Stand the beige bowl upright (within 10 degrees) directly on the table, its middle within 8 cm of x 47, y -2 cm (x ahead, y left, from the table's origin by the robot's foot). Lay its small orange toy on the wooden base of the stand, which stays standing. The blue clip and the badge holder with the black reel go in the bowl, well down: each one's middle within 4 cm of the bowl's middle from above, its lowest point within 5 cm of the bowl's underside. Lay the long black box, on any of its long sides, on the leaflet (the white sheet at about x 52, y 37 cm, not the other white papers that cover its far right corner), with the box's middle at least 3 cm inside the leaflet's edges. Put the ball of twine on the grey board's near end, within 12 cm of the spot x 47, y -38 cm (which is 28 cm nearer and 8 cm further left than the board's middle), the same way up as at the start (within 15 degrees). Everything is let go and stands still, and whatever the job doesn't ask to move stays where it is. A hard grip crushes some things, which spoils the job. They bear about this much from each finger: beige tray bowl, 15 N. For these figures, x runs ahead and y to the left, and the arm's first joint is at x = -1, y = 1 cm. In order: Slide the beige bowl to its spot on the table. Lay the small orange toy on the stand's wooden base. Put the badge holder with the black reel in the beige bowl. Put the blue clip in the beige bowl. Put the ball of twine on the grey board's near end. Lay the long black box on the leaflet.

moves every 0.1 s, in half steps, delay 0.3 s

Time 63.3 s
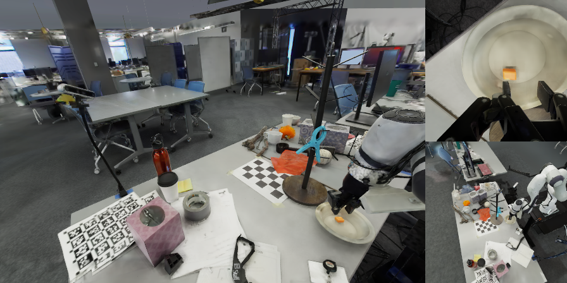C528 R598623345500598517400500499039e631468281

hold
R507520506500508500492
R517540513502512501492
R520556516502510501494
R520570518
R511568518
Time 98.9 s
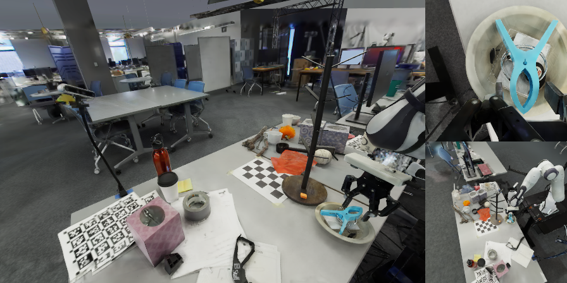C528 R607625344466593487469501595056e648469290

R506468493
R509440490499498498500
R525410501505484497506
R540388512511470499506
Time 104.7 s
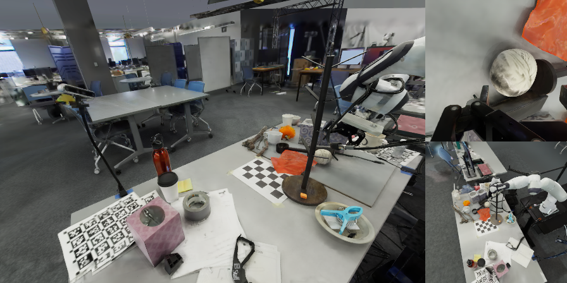C528 R637610427473594523422465552087e633498308

hold
hold
hold
hold
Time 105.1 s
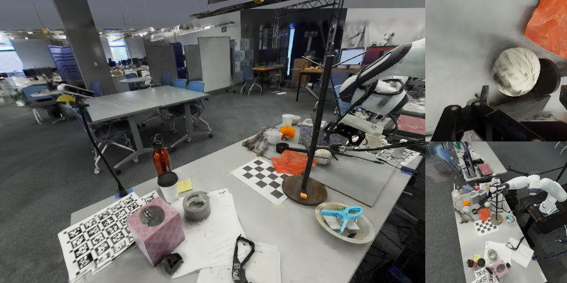C528 R637611428474594522422466552087e633500309

hold
R497524510497502495500
R492548521495502490500
R482582532495502490500
R474608538494502492500
R479606538496502493500
R484594535
R491568531
R497546530
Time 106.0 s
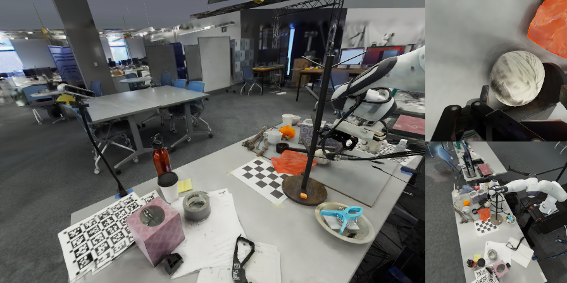C528 R634620430477595521421469553087e631508311

R500528527
R502518523
R501512519
R499510516
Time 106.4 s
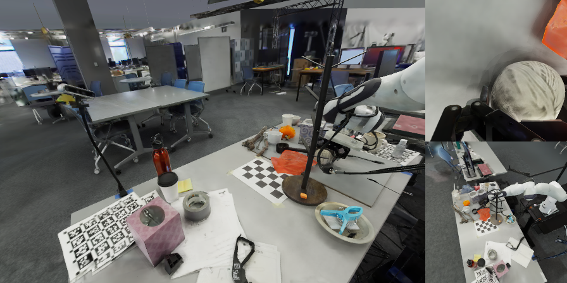C528 R632631432479596519420472554087e631518314

R500504508
R502498501502502501500
hold
R502496501
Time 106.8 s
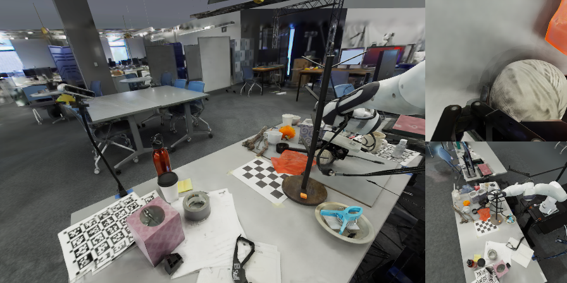C528 R632633433479596519420472553087e632521314

R502496501
R502496501
R502496501
R502496501
R502496499501502502460
R503498497499502502460
R504496495499500502460
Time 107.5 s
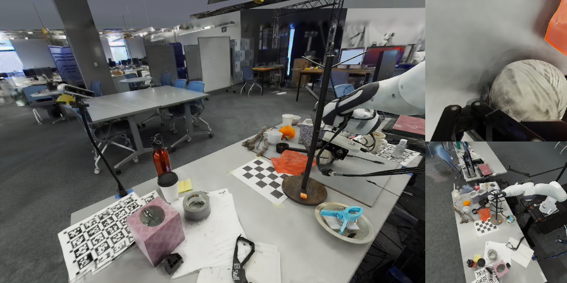C528 R632633433479596520420472553087e632521315

R504500493498500499460
R504500493498500499460
R504500493499498498460
R502500494
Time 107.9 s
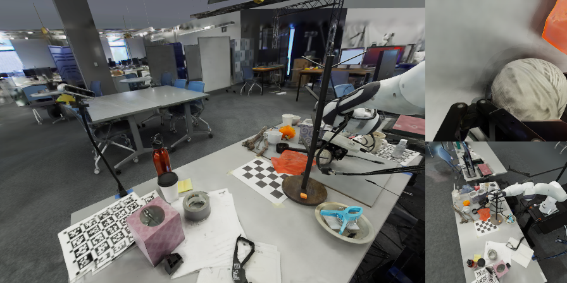C528 R632633434478595521421470554078e632521315

hold
hold
hold
hold
